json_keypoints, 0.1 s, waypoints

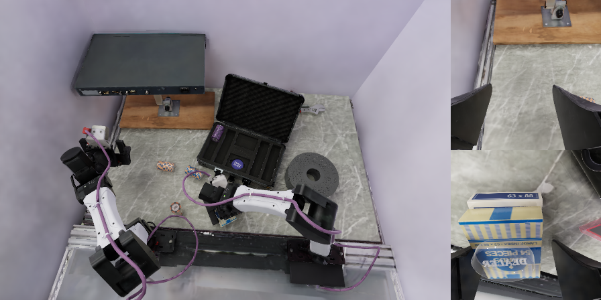R 115 21 16, 17 8 -98, 46 -89 1, 84. L 287 434 189, 93 2 -36, 2 -100 0, 83. Camera -86 30 956, 46 1 -89, 6 -100 2
{"right": {"points": [94.4, 10.7, 133.5, 91.4, 66.8, 15.4, 139.2, -25.3, 16.0]}, "left": {"points": [175.3, 431.6, 232.4, 288.6, 382.7, 189.6, 286.1, 485.7, 189.2]}}

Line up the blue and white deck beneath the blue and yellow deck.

{"right": {"points": [90.3, -1.0, 168.7, 88.2, 56.5, 51.2, 135.2, -36.8, 51.1]}, "left": {"points": [175.0, 431.5, 231.4, 288.7, 382.7, 189.5, 286.1, 485.8, 189.3]}}
